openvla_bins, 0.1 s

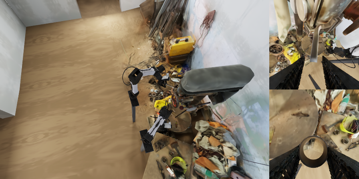R 365 441 1531, 61 44 66, -9 87 -49, 61. L 331 -44 1417, 63 72 28, -40 62 -67, 47. Camera 1599, 0 -50 -87

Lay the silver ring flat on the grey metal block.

124 137 132 127 127 128 54 122 129 132 126 119 125 129
